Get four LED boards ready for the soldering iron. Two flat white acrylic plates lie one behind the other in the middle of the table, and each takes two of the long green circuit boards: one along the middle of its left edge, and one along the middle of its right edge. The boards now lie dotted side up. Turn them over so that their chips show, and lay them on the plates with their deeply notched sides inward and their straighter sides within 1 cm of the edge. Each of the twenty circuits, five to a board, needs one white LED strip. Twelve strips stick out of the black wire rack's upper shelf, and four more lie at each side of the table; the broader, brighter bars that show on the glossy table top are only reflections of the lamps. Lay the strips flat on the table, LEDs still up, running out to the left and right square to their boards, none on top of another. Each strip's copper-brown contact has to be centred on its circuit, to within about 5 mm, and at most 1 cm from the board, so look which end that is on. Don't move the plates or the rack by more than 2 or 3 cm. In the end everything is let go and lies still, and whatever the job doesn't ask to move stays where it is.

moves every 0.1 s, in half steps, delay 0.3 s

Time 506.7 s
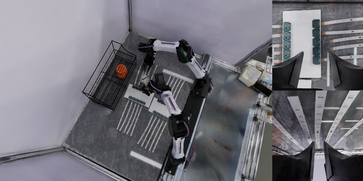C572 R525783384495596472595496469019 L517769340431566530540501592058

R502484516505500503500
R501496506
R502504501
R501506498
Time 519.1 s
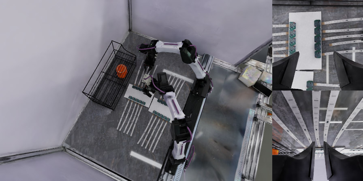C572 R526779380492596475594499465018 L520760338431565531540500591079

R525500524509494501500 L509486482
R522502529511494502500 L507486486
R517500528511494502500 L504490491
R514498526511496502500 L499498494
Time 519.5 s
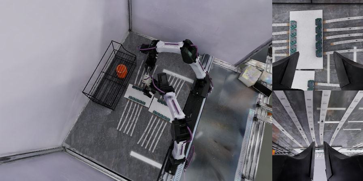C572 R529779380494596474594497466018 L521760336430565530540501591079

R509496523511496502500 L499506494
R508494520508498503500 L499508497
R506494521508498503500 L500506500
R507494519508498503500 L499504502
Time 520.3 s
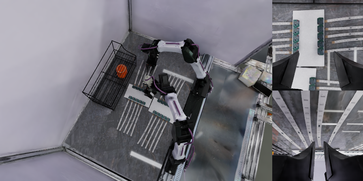C572 R531780382493597477595499468018 L521758335430565529540502592079

hold
hold
hold
hold
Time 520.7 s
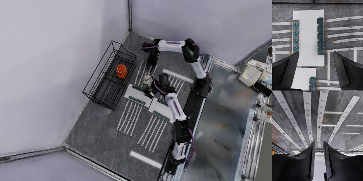C572 R531779383493597478595500469018 L521758335430565529540502592079

hold
R500512500
R500522500
R501530498
R503532499
R501532498
R500532500
R500534500
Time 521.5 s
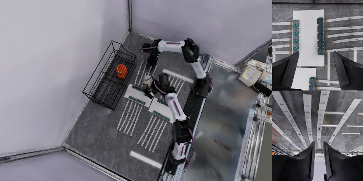C572 R531781383493597479595500469018 L521758335430565529540502592079

R503534499
R504534498
R507534497
R507530497
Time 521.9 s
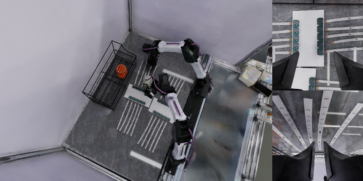C572 R531782383491597479595502469018 L521758335430565530540501592079

R505528496496500495500
R507528497497500493500
R507528497497500493500
R507528497497500493500
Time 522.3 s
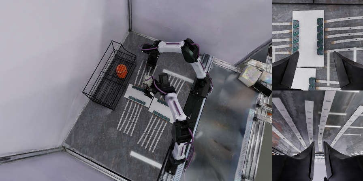C572 R531783384491597480595503469018 L521758335430565530540501592079

R507526497497500493500
R507522497
R504512498
R503504499
R503504499
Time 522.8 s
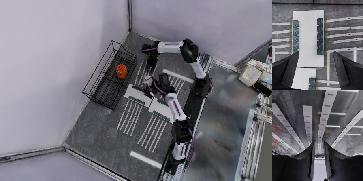C572 R531786383492597479595501469018 L521758335430565530540501592079

R501504498
R501504498
R503504499
R503504499
R503504499
R503504499
R503504499
R503504499
R503504499500500500482
R501504498500500500482
R500504500500500500490
R500504500500500500493
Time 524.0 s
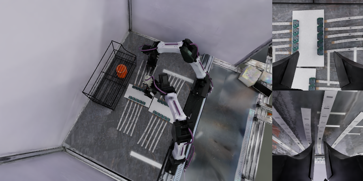C572 R532786383493597478595500469014 L521759335430565529540501592079

R500504500500500500493
R499504502500500500493
hold
R499504502
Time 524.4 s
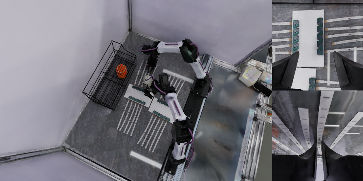C572 R532786383493597478595499469008 L521759335430565529540501592079

R497504501
R497504501
R497494501
R497486501
R497464501
R497444501
R497434498
R491424496
R487432491502502508493
R484440484502502508493
R482446483502502511493
R482450481502502511493
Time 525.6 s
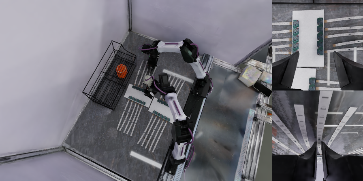C572 R533784383497597478595496469008 L521759335430565529540501592079

R481454475502502511493
R481454478502502511493
R479454481503504514493
R477452484504504515493
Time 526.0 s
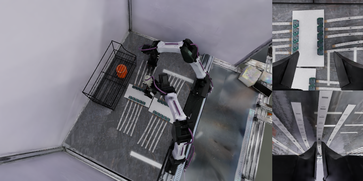C572 R534784382498597477595494469008 L521759335430565529540501592079

R477452487504504515493
R475448491504502515493
R474444492504502515493
R476444493504502515493
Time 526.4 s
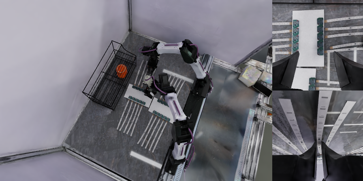C572 R535786380500597477595493468008 L521759335430565529540501592079

R477444494504502515493
R477444494503502517493
R477448494503502514493
R483462496501502510493
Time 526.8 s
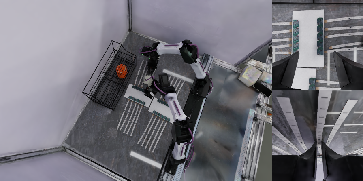C572 R534786379499597477595493468008 L521759335430565529540501592079

R491482496
R497496498
R497500498
hold
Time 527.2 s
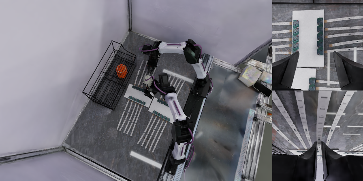C572 R532779379494598480595500468008 L521759335430565529540501592079

R497512498497502501493
R497522498496506502493
R499528497497506501493
R501534496497506501493
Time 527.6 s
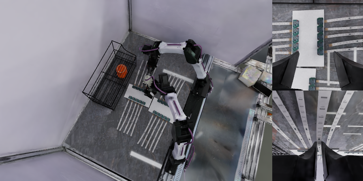C572 R532779379493598480594500467008 L521759335430565529540501592079

R505536496
R503538495
R503536492
R503538488
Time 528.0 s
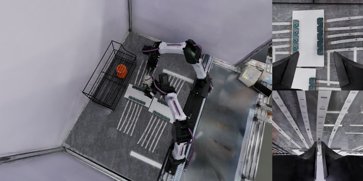C572 R530780379491597479594501465008 L521759335430565529540501592079

R507536486
R508536484497500493493
R509532487497500493493
R510530492497500493493
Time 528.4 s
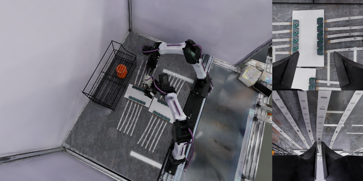C572 R530781378489597480593503464008 L521759335430565529540501592079

R512530493497500493493
R511530495497500493493
R511530495497500493493
R511530495496500495493
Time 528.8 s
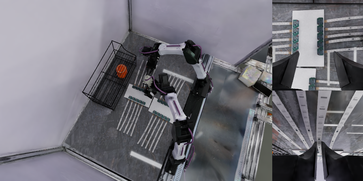C572 R529781377489597480593503464008 L521759335430565529540501592079

R511526495
R507514497
hold
R496496502
R499496502
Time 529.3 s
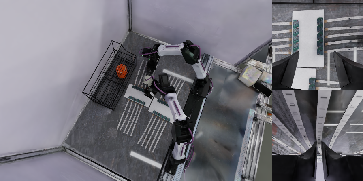C572 R531785376492597478593499464008 L521759335430565529540501592079

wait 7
R499498502502498501514 L498492482501500498500
R499498502502498501511 L497486464502500497500
R499496502502500501509 L496474437506500494500
R501494503 L492446425515500496500
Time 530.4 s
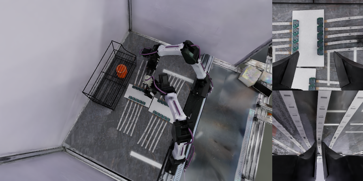C572 R531785376492597478593500464008 L521759335430565529540501592079

R499492502 L483420424524500497500
R499480502 L482414430527502496500
R500466500 L483424431524502497500
R499454502 L489442430519504496500
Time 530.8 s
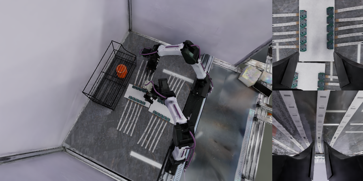C572 R531785376492597478593500464018 L522762324433569527540503592079

R499432502503498502500 L492450425518504495500
R493412503504496505500 L493450423516506494500
R494400501506496506500 L491446427518506495500
R501406496511488509505 L491446427517506497500
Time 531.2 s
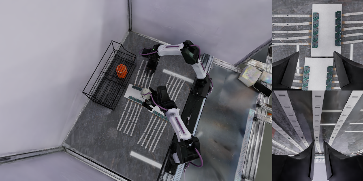C572 R532785376494597477593498464018 L520753311434568532539494592079

R511422488515482510505 L493452423515506496500
R514436483518478512500 L496458423513506494500
R517446478523474513506 L496460420513506494500
R522458478525470512506 L499462415510508492500
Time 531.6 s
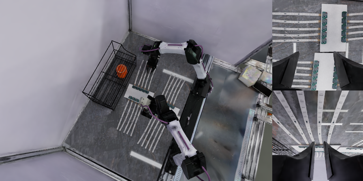C572 R530774376491597479594501465021 L518747298437568537539487591079

R519466482527470513500 L502468415507508493500
R517464482531464518506 L504472426507510493500
R517462482535460523506 L508480433504510493500
R515456481540456527510 L511492459502510494500
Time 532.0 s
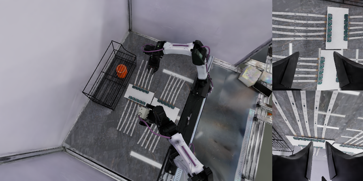C572 R533767372488598484597508476028 L516740285438566542538479590079

R512452482542456528506 L513500480499510494500
R508452484543456529510 L513504494498510496500
R508456484543456529506 L511506498498508496500
R510458485542456528510 L507504497
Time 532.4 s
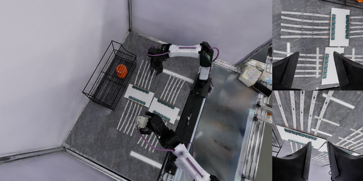C572 R537763367482598493598518496037 L515736276439566545538474589079

R507456486543456529506 L504502498
R506454487542456531510
R504454486542456531506
R504454486542456531510
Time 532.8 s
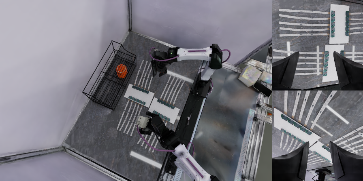C572 R541757362471596502594528520048 L516736276442567546540474588079

R503454485544456532506
R503454485544458532510
R503452485544458532506
R500450486544458532510
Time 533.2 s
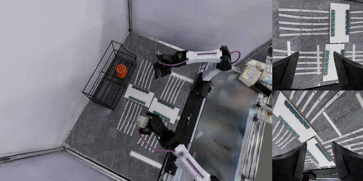C572 R545751357458590508583534545059 L517737276443568546541474588079

R499452487542462531506
R494460494534472525500
R492464497530476523506
R490468501527480521506
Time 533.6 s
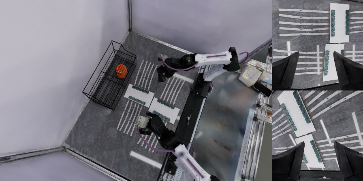C572 R548746352445583511566535567070 L517737276443568547541474588079

R492472497525482519500
R492472497523484520500
R490472501519488518500
R490474501518488517500
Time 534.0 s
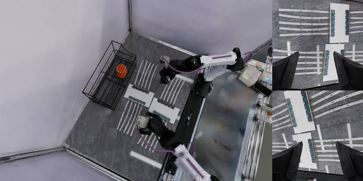C572 R550742350438577512553531579077 L517737276443567547541474588079

R488472499517488518500
R489474498517488518500
R488476499515492517500
R485478504512496515500
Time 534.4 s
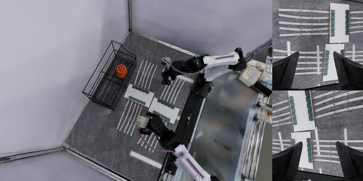C572 R551740348434574511545528585078 L517737276443567547541474588079

R484482506508500513500
R483486508508502510500
R484486506508502510500
R484486506507502512500
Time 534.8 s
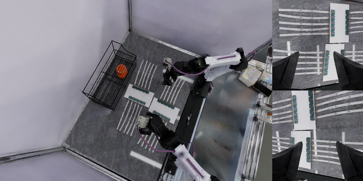C572 R551739347431572510540526588078 L517737276443567547541474588079

R487488506506502509500
R489490505504502508500
R493492503
R497496501
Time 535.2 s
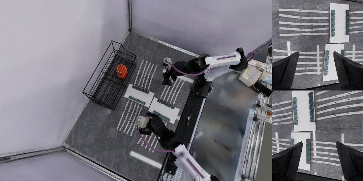C572 R550738348429570511540525588078 L517737276443568547541474588079

hold
hold
R503502499
hold
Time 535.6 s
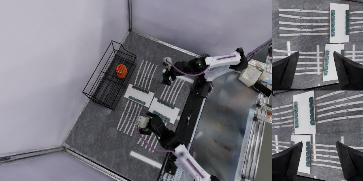C572 R549737348427567513539525588078 L517737276443568547541474588079

hold
hold
hold
hold
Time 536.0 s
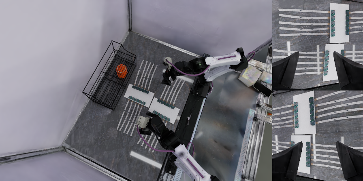C572 R549737348427567513539525588078 L517737276443568547541474588079

hold
hold
hold
hold
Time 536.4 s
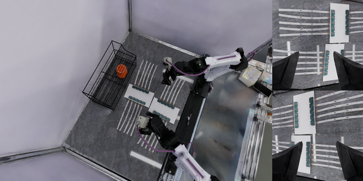C572 R549737348427567513539525588078 L517737276443568547541474588079

hold
hold
hold
hold
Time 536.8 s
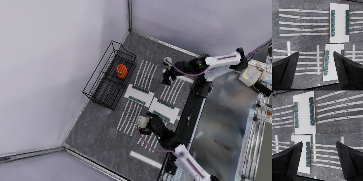C572 R549737348427567513539525588078 L517737276443568547541474588079

done
